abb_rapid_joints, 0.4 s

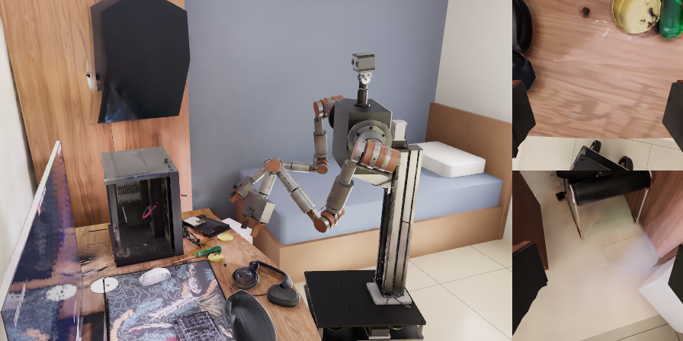R joints -102 78 112 -100 25 46 -10, 660 -452 -55, 74 2 -67, 1 -100 -2, 72. L joints -105 -110 116 -114 38 120 -46, 583 301 124, 37 20 -91, 48 -88 0, 72. Torso joints 569. Base. Camera 621 1959 988, -4 -94 -34, -100 4 0
T_ROB_R: MoveAbsJ [-101.6,78.0,112.0,-100.3,25.4,46.2,-9.8], vmax, fine, tool0;
T_ROB_R: g_MoveTo 72.0;
T_ROB_L: MoveAbsJ [-105.3,-109.8,116.0,-114.1,38.4,120.3,-46.2], vmax, fine, tool0;
T_ROB_L: g_MoveTo 72.0;
Set_torso [568.7];
Set_base [0.0,0.0,0.0];

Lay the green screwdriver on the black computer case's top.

T_ROB_L: g_MoveTo 71.2;
Set_base [19.2,3.9,-1.2];
